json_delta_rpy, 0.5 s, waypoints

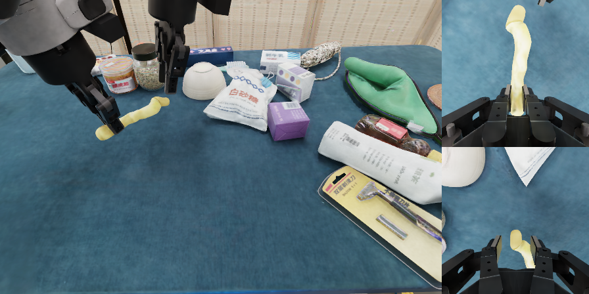R 506 109 112, -12 23 -97, -90 -43 1, 40. L 417 199 82, 13 -11 -98, -66 -75 0, 14. Camera 100 -8 344, 70 3 -72, 2 -100 -3

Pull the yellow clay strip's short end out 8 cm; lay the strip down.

{"right": {"position": {"x": -0.5, "y": 0.1, "z": -0.5}, "rotation": {"roll": 0.0, "pitch": 0.0, "yaw": 0.7}}, "left": {"position": {"x": 0.5, "y": -2.0, "z": 2.6}, "rotation": {"roll": -0.1, "pitch": 0.2, "yaw": 0.0}, "grip": 0.00}}
